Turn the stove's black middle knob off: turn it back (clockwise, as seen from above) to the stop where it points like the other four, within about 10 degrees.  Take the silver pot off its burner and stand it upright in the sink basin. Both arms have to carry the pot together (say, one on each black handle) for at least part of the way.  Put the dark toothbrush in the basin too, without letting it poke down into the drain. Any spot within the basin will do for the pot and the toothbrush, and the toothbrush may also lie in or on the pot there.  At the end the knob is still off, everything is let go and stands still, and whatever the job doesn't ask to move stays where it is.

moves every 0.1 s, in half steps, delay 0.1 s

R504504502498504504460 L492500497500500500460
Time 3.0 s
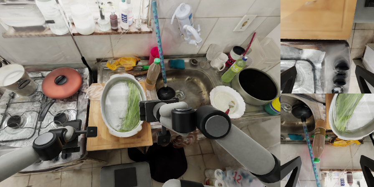C562 R521622303494582556401502487089e595599229 L435674280499600501513501401089e388587218

R510510503495510505460 L488500499502502500460
R519522506488522515461 L469504490500504500460
R529534510483530520482 L455506486500508500476
R539544513479538526500 L436508478500508500492e504452450
R543548513474542529500 L427512473500506500500e506450448
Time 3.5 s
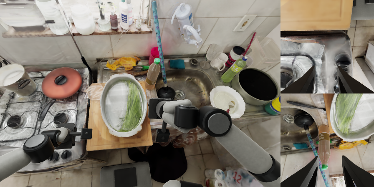C562 R524627305493586550401490503035e596602228 L429676277500600500508500400032e388584213

R545552514474546531500 L421500484504506502500
R543550513474546531500 L425496491506508503500
R543552511474544531500 L426504481504508500500
R545550514474544531500 L424506478502508500500
R541550511474544531500 L424510476500508500500
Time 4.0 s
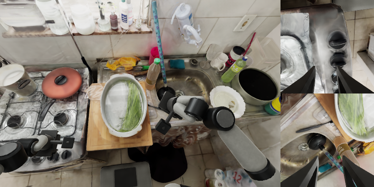C562 R535638309485593534416470544036e596611222 L411677271500600500500500400032e389575201

R541548513474544531500 L429512475500508500500
R539550513474544531500 L429510475502508500500
R541552513476546531500 L429510475502508500500
R539554513476544531500 L431510475500508500500
R541556513474544531500 L432510479500508500500
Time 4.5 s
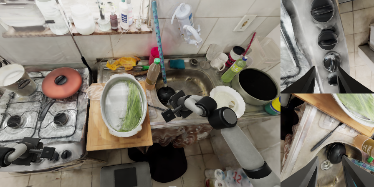C562 R545651313470593521450465579036e597616219 L393680263500600499492499400032e390571195

R540558515474544529500 L445506485502506500500
R538558515476544529500e500524498 L455506486502506500500
R536564515476544529500e500526500 L472504495
R535550523482544530500 L480502499
R538542531484542528500 L496500503
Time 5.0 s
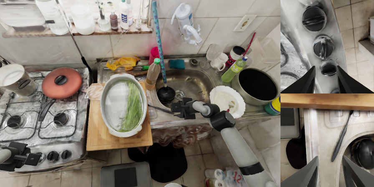C562 R555669315452587514494481598036e597620218 L381682259500600498487498401032e390571194

R540560521478542528500 L500500504
R531556512481534522500 L499500506
R525542513486526516500 L499500506
R516518516495516511500 L501500506
R511510511497510506500 L501498506
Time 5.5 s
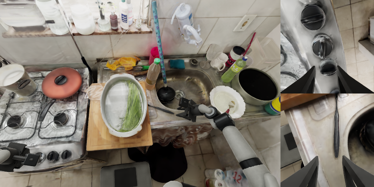C562 R563683319440578518528499596036e597618222 L381682258500600498487498401032e390571194

R501500508 L501500504
R500498504
R500496504
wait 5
R498506504 L500508502
R493514507 L498516502
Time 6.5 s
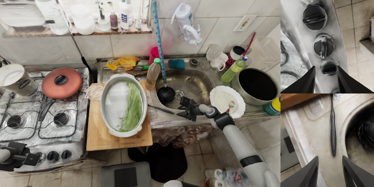C562 R563683320439577519531500595036e597617224 L381682259500600499486499401032e390571194

R484526512 L494536503500502500500
R479532520 L493548507
R483532520500496496500 L497552506498504500500
R480538516500494496500 L499550506
R481554494 L498542504
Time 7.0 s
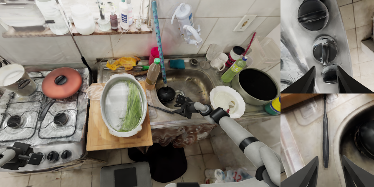C562 R559688326439576521530497595036e594602240 L379691260500600499485499401032e388576199

R486554486494500499500e479498536 L500538500
R487534494e480490534 L500528500
R488520502 L500522502
R490512503 L498514502
R495514495 L498510502
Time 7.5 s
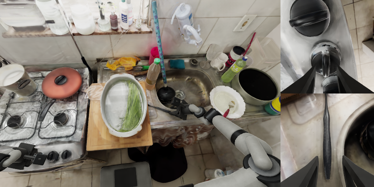C562 R556696326439577520530499595036e590602247 L379699260500600499484499401032e387581203

R499512494e492492513 L498506502
R496504498e492490513 L498502502
hold
hold
hold
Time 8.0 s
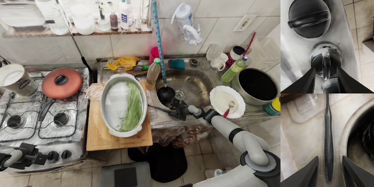C562 R556698325439576520530499595036e588601249 L379700260501600499484499401032e387582204

hold
hold
hold
R500502500500500500464 L500500500500500500469
R500502500498500500464 L500500500500500500469
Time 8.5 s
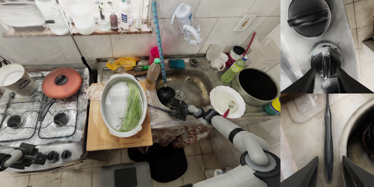C562 R556698326439576520530499595029e588601249 L379700260500600499484499401025e387582204

R500500500500500500479 L500500500500500500483
R498500498500500500490 L502500500502500500490
R500500498500500500490 L500500500502500500490
R500500500500500500490 L500500500502500500490
L500500502500522500490
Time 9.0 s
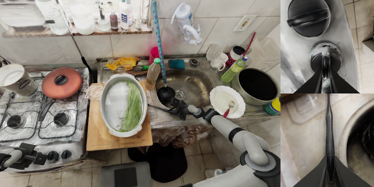C562 R556698326439577520530499595011e588601249 L379700260500600499484499401011e387582204

L500500500500544500490
L500498500500568500490
Re490488515 L500500500500582500490
Re488484517 L500500500500586500490
L500500500500586500490
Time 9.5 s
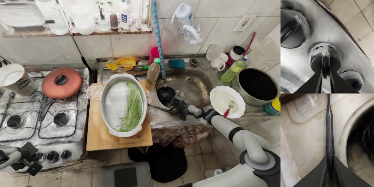C562 R556698326439576520531499595011e588600250 L379700260499600500436499424011e386583206

L500500500498586500490
L498500500498586500490
L496500500498566500490
Re488488515 L496500500500544502490
Re488486517 L498500500500530502490
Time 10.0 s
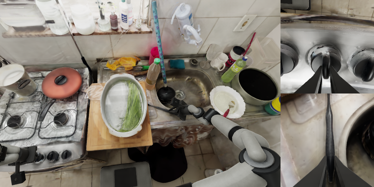C562 R556698326439576520531499595011e587599251 L379700260501600500401501483011e386586210

L498500500500522502490
L496500498500512502490
L500500500500500500490
L500500500500500500490
hold
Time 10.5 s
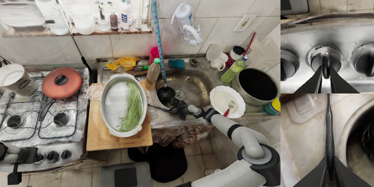C562 R556698326439577520530499595011e586598253 L380700260501600500400501495011e386587210

hold
hold
L498500500500500502519
L500500500500500500519
L500500500500500500516
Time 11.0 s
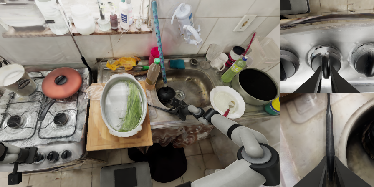C562 R556698326439577520530499595011e586598253 L379700260501600500400501495013e386587210

hold
hold
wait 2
R506500497 L500486500
R515498496 L500472500
R527486491 L499436506504492497500
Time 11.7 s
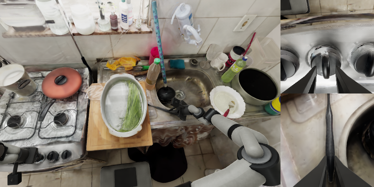C562 R556698326439577520530499595011e586598253 L379699260501600500400501495028e386587210

R538474487 L498406516511484495500
R527438493 L494400532523466491500
R508408503 L493408541532454486500
R496374516506498501490 L490420545534450486521
R496358518506498501490 L493426543532448486521
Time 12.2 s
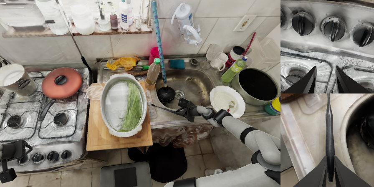C562 R564687321440577519532501595011e588588248 L380678269508598520405514471032e388575200

R488354517504496500490 L497432544532448484513
R484354516 L495434540532450484500
R470358516505490493490 L495436544534450484500
R460364515504484486490 L494438546534450484500
R440376515504474482490e464430479 L496446546533450482500
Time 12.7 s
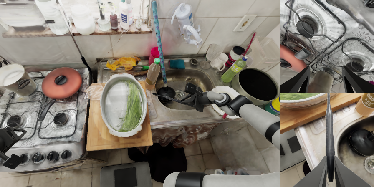C562 R561657323440578519530500596011e583565243 L379662281506587550427538443048e392568191

R429384517505470478490e464444485 L496448550533450482500
R419394516503466476490 L497454552533450482500
R420402514501464474490 L499458552532450484500
R417406516502464472490 L501466557533450482500
R419410518502466470490 L508470564535452480500
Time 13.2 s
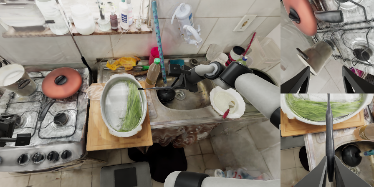C562 R542629327452588506502494600011e572551241 L376649294487568572466565433048e394566188

R415410518502464470490 L508478567534454482500
R417416516502464470490e452490528 L510484568533454482500
R421422516502466472490e460502533 L510488566533456482500
R425424517499468474490 L512488568533458482500
R440440515499474476490 L509498554524464483500
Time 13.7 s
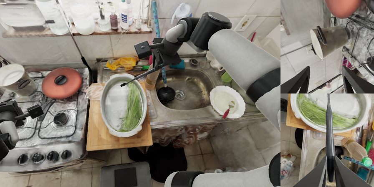C562 R519601333478598497466495594011e557545247 L375641312459545579508588454048e389575202

R442452509500476482490e462512533 L507502543520470486500
R461468505500484488490e487520527 L505504527513480492500
R481484506499492492490 L502506516507488495500
L504514502500494496500
L501518494
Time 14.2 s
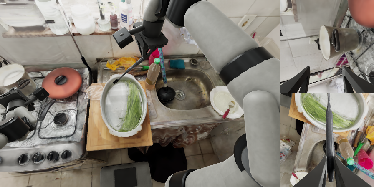C562 R508591335491599496452499588011e549547253 L375638321446537576523593471048e386585214

L501508494
L500504496
L500504498
hold
hold
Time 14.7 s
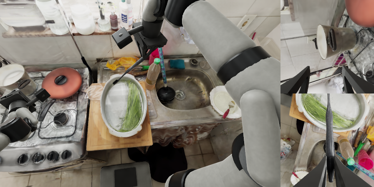C562 R508592335491600495452500588011e548547253 L376640321446538575524592470048e386587214

L494508503504504502500
L487518508509508505500
L472546517517514510500
L461580519523520513500
L453608518522524515500e492650471
L449618520522524515500e511664475
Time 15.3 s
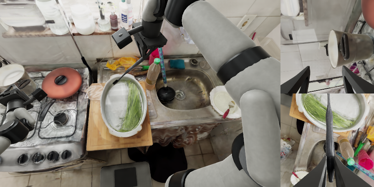C562 R508592335492600495452500587011e548547253 L369641328453518586512598486048e383601212

L455602523511514507500
L478566531502508498500
L495510538504506497500
L496484534e519546508
L500488518e514536500
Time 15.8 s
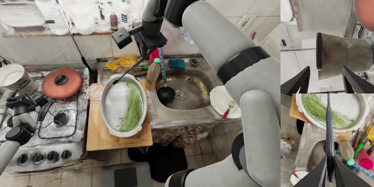C562 R508592335492600495452500587011e548547253 L361656334461507592505600494048e386625211

L506510503
L510526497494502497500
L508512501
L504504502
L504506502
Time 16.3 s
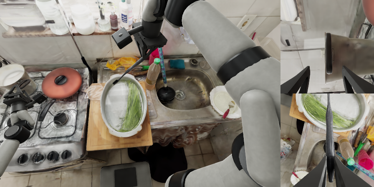C562 R508592335492600495452500587011e548547253 L359655336460506591504600496048e388629211

L504504502
L506502501
hold
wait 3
L497502508
L494502517
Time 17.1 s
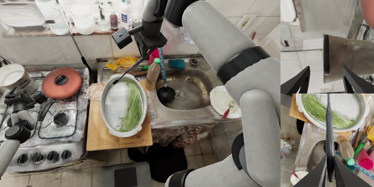C562 R508592335492600495452500587011e548547253 L360655336461507592505600495048e388629212

L486502532502500498500e523538525
L482496546e531544538
L482498544
L487494539
L491488527
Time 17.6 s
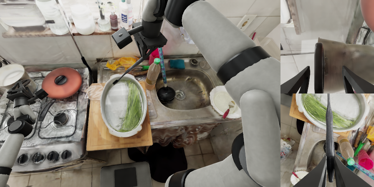C562 R508592335492600495452500587011e548547253 L357658344461507592506600495048e393636218

L496496518e518518516
L499502508500500500460e513518508
L498502502502498498460
L494506497500498500465
L494504497500498500485
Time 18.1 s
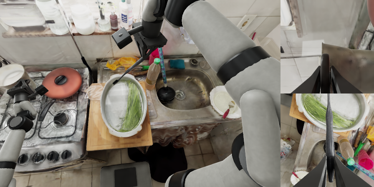C562 R508592335492600495452500587011e548547253 L357657348462507592506600495013e395637221

L494500497500498500490
L494500497500498500490
L494498497500498500490
L494500497
L494498497
L496500498
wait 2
L498492498
L499484496
L497464494
L499442494
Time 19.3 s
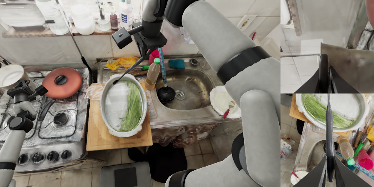C562 R508592335492600495452500587011e548547253 L357657346461509591508600494011e395637220

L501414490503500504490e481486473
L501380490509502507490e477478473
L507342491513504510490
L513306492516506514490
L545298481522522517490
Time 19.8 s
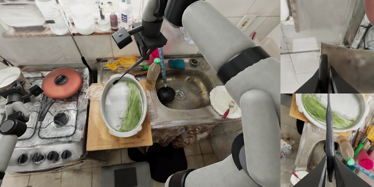C562 R508592335492600495452500587011e548547253 L358649341461518590513598486011e390634211

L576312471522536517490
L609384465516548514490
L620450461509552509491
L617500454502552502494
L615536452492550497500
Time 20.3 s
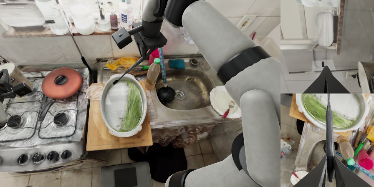C562 R508592335492600495452500587011e548547253 L377615332491501600500600499000e386629198

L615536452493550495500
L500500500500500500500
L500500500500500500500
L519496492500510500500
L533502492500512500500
